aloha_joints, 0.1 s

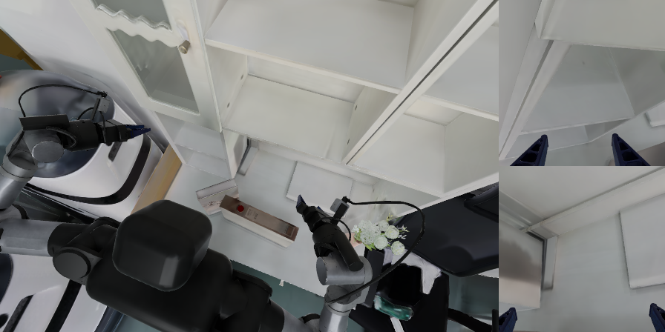R joints 5 -51 -46 -135 -85 80 -56, 361 -326 338, 75 33 -57, -2 -86 -52, 93. L joints 43 85 74 -123 120 52 75, 383 306 460, 73 -46 -51, -25 -87 43, 47. Camera 82 -196 1159, 38 14 -92, 34 -94 0
[0.748, 1.478, 1.285, -2.144, 2.098, 0.910, 1.303, 0.46, 0.095, -0.897, -0.810, -2.364, -1.487, 1.400, -0.982, 0.90]

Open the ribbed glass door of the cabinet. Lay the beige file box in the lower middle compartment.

[0.719, 1.563, 1.390, -2.133, 2.136, 0.907, 1.068, 0.45, 0.082, -0.997, -0.825, -2.345, -1.569, 1.493, -0.726, 0.89]
